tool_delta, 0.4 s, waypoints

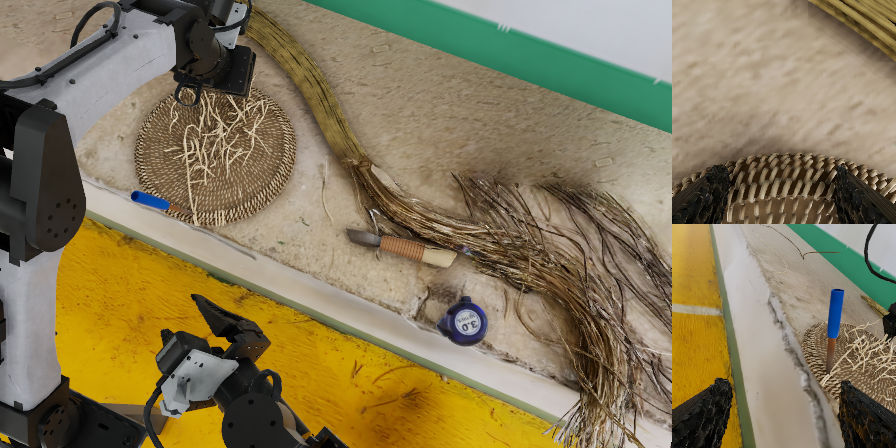R -175 638 103, -67 16 72, 65 -33 68, 56. L -165 725 489, 7 94 35, 98 0 -20, 55. Camera 749, 0 94 33, 100 0 0

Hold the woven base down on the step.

R499500500500500500499 L461502494500485501499
